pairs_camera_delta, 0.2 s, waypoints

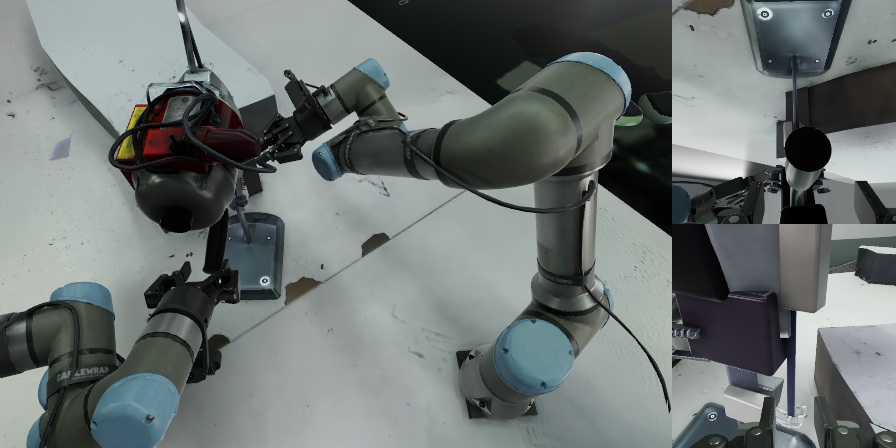R -173 -154 912, -84 52 14, -39 -77 51, 29. L -223 74 703, -4 -41 91, -100 5 -2, 62. Camera 925, -1 -55 -84

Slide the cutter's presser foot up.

done
